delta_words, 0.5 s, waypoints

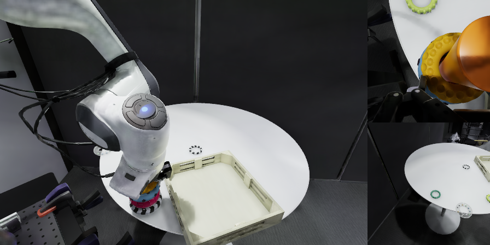R -117 443 400, -16 91 38, 92 0 40, 77. Camera 536, 0 49 87, 100 0 0

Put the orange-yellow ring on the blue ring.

R right 1 near 1 tipaway 0 open 10
